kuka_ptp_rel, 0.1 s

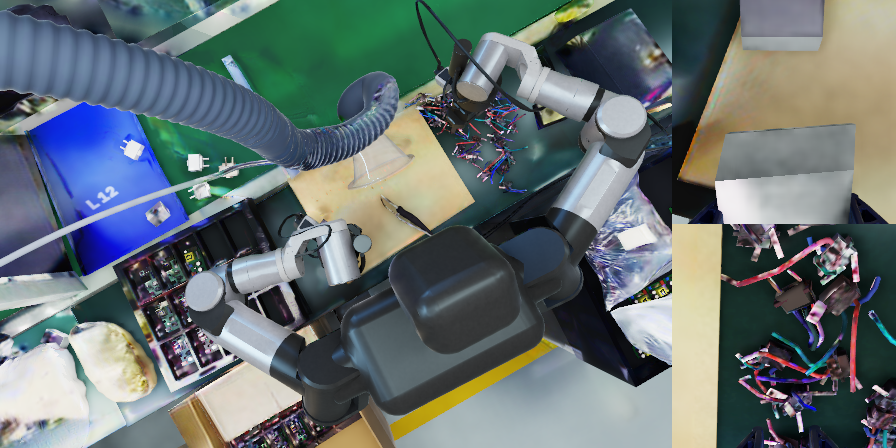R joints -64 -77 63 -97 -93 86 -67, 321 -334 129, -14 0 -99, 21 -98 -3, 21. L joints -61 47 -63 -140 67 97 -39, 187 79 125, 3 -5 -100, 46 -89 6, 51. Camera 208 93 1383, 3 -2 -100, -46 -89 0

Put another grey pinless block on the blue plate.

R: GRIP(22.0)
L: PTP_REL {A1 -0.10, A2 1.70, A3 0.46, A4 0.36, A5 0.17, A6 -0.35, A7 1.85}
L: GRIP(10.5)
